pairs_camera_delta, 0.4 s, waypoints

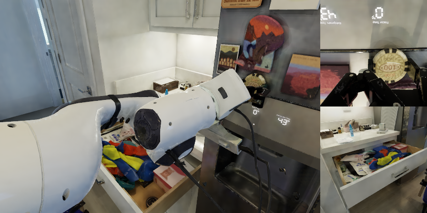R 248 -56 482, 79 -27 54, -61 -35 71, 54. Camera 581, 0 -89 -45

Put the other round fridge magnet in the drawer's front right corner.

position x=-48 y=+16 z=-29 rotation rx=+0.3 ry=-0.6 rz=+0.0 grip=-40
